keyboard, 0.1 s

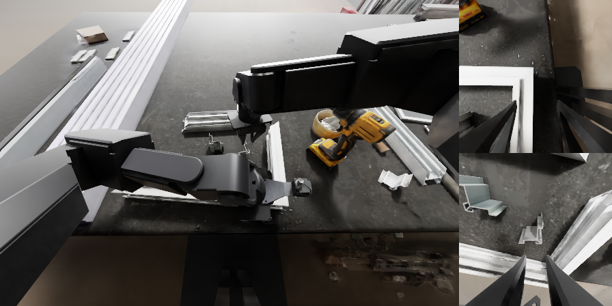R 54 367 255, 4 99 -14, 97 0 26, 29. L 93 369 71, 53 85 -6, -7 -3 -100, 58. Base. Camera 481, 0 87 50, 100 0 0

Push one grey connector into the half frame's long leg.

R> z2 L> z2 B 5 0 0.0
